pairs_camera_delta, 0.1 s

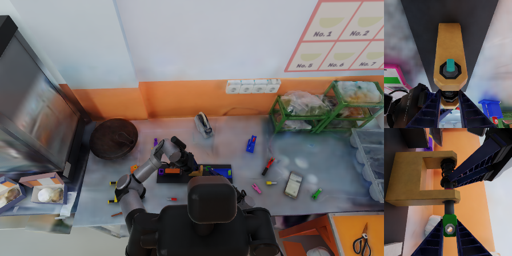R 96 245 1290, -70 -61 37, 1 -53 -85, 18. L 28 236 1285, 46 47 75, 1 -85 53, 26. Camera 1320, 1 -53 -85

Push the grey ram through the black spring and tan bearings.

R: position x=-5 y=+0 z=+0 rotation rx=+0.0 ry=+0.1 rz=+0.1 grip=-18 | L: position x=+0 y=+0 z=+0 grip=-26
